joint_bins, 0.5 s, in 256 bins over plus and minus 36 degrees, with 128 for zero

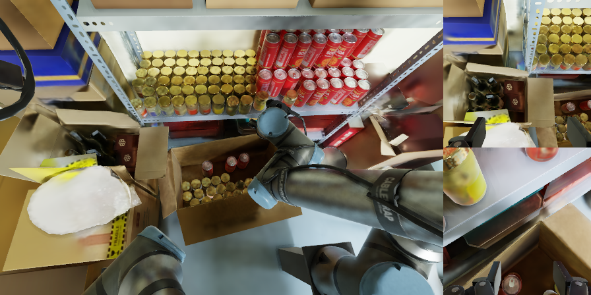R joints -48 -110 -133 -19 64 74, 509 -185 362, 40 -26 -88, -56 -83 -1, 61. L joints -45 -53 -110 -85 72 40, 374 367 794, 49 2 -87, 2 -100 -1, 87. Camera 148 58 1026, 41 -8 -91, -9 -100 4

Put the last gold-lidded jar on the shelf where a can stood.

177 33 146 185 130 171 179 128 128 128 128 128 128 254
